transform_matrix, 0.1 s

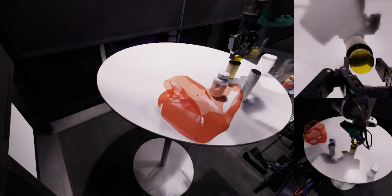R 582 -167 108, 0 0 -100, 27 96 0, 49. Camera 282 521 350, 64 -44 -63, -54 -84 4
matrix: -0.964 0.265 0.002 0.582 0.265 0.964 -0.004 -0.167 -0.003 -0.003 -1.000 0.108; gripper: 0.049

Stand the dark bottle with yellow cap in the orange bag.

matrix: -0.965 0.262 -0.004 0.579 0.262 0.965 -0.001 -0.166 0.003 -0.002 -1.000 0.108; gripper: 0.048
